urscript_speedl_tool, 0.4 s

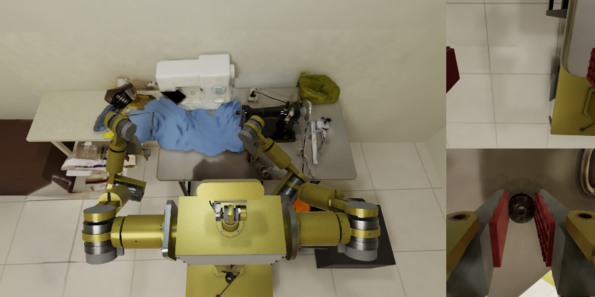R 126 1286 604, 0 100 -1, 65 -1 -76, 19. L -432 1215 574, 0 100 1, 100 0 4, 83. Camera 1335, -1 89 46, 100 1 0

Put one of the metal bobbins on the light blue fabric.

speedl(in_tool([-0.034, -0.035, 0.067, 0.00, 0.01, -0.07]), a=5) # right
rq_move(235) # right
speedl(in_tool([0.000, 0.000, 0.000, 0.00, 0.00, 0.00]), a=5) # left
rq_move(0) # left
